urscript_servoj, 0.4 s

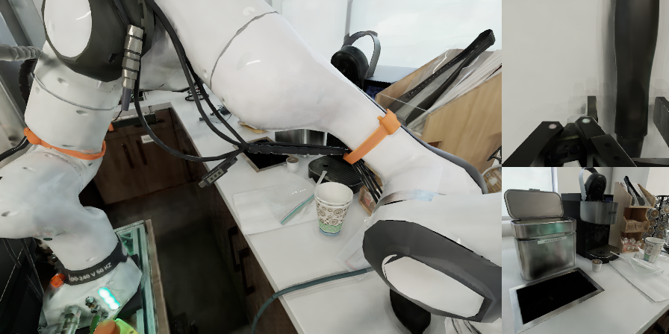R joints -20 38 -32 -98 24 129 -115, 448 -499 20, 0 0 -100, -79 61 0, 48. Camera 199 -516 487, 32 80 -50, 91 -41 -9
servoj([-0.3565, 0.6591, -0.5551, -1.7049, 0.4223, 2.2557, -2.0114])
rq_move(115)

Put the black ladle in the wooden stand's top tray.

servoj([-0.3577, 0.6506, -0.5540, -1.7080, 0.4238, 2.2473, -2.0137])
rq_move(144)
